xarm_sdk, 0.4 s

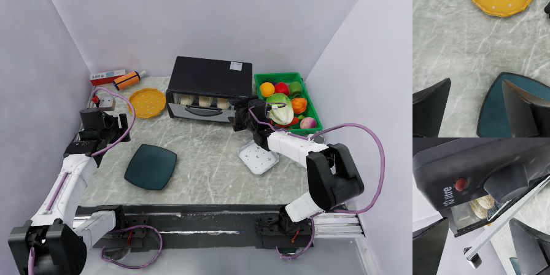R 430 -120 167, 87 22 -44, -42 -13 -90, 82. L 318 325 171, 80 5 -60, 6 -100 0, 71. Camera -120 11 855, 51 -3 -86, -2 -100 2
right.set_servo_cartesian([430.0, -119.6, 166.9, -116.1, -0.9, -75.4])
right.set_gripper_position(794)
left.set_servo_cartesian([318.0, 324.5, 171.5, -179.7, -53.4, 3.4])
left.set_gripper_position(693)

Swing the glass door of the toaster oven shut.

right.set_servo_cartesian([452.2, -119.0, 197.0, -111.0, -0.3, -74.6])
right.set_gripper_position(792)
left.set_servo_cartesian([318.1, 324.0, 171.3, -179.7, -53.4, 3.3])
left.set_gripper_position(695)
